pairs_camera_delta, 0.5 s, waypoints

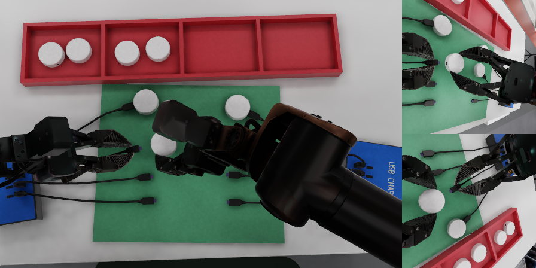R -68 17 808, -58 -3 81, 33 -92 20, 48. L -138 30 803, 72 -3 69, 23 95 -20, 12. Camera 842, 1 -21 -98

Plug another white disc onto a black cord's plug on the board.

R: position x=-5 y=+0 z=-2 rotation rx=+0.1 ry=-0.2 rz=+1.6 grip=-15 | L: position x=+1 y=+1 z=+0 rotation rx=-0.2 ry=+0.0 rz=+0.0 grip=-12
